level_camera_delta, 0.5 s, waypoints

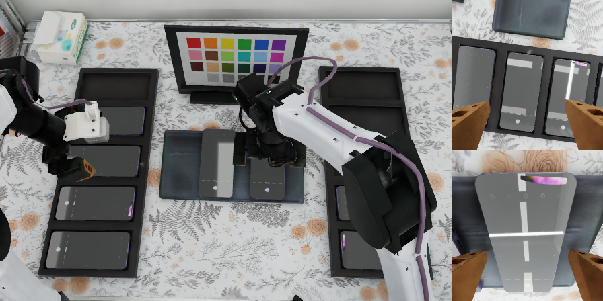R 75 837 360, 1 100 -1, 100 -1 -6, 96. L -293 757 357, 42 91 4, 12 -1 -99, 88. Camera 863, -2 91 42, 100 2 0

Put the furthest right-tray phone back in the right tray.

R500500500500500500466 L500500500
